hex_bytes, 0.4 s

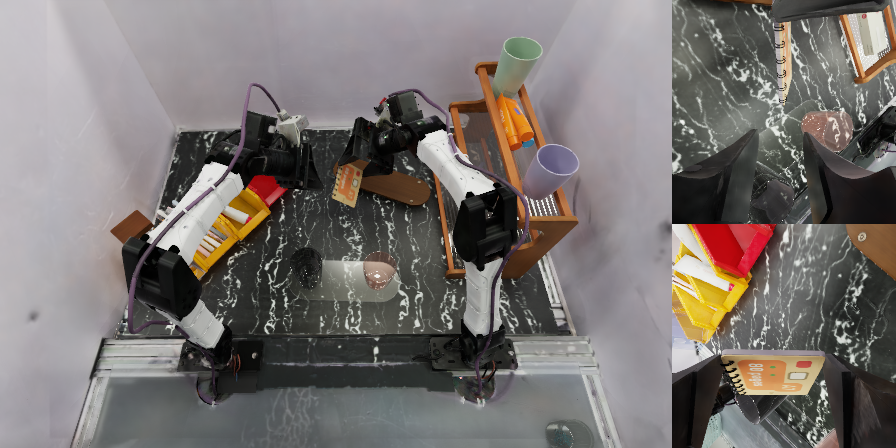R 30 754 615, -68 66 32, 72 68 11, 81. L -68 707 524, 67 64 38, 74 -52 -43, 33. Camera 947, -2 86 50, 100 2 0

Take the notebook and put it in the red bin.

8008188037F27FF8078E17FE803803800800800A01
